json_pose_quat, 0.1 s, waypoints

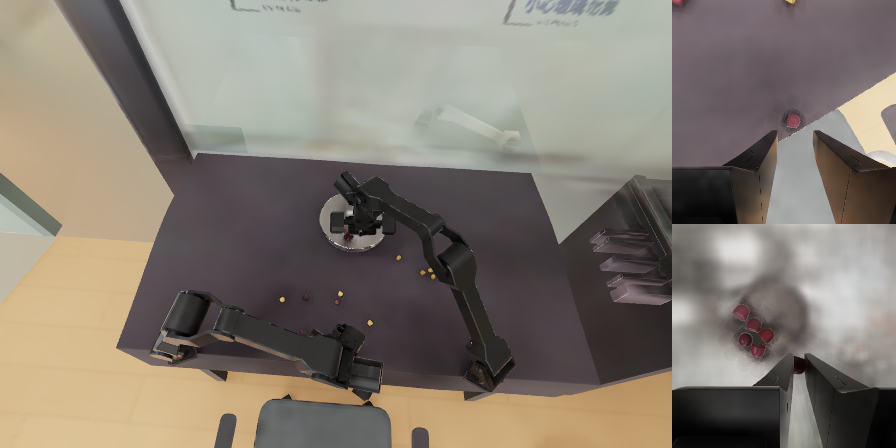R 370 -64 53, 16 1 -99, 6 -100 0, 8. L -5 -36 55, 28 -18 -94, -50 -86 1, 25. Camera -193 -19 936, 56 3 -83, 8 -100 1
{"right": {"position": [0.370, -0.064, 0.053], "rotation": [0.004, -0.996, -0.028, -0.079], "gripper": 0.008}, "left": {"position": [-0.005, -0.036, 0.055], "rotation": [0.049, 0.952, -0.257, 0.162], "gripper": 0.025}}

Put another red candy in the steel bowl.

{"right": {"position": [0.374, -0.060, 0.044], "rotation": [0.001, -0.998, -0.010, -0.069], "gripper": 0.009}, "left": {"position": [-0.007, -0.038, 0.046], "rotation": [0.045, 0.952, -0.255, 0.161]}}
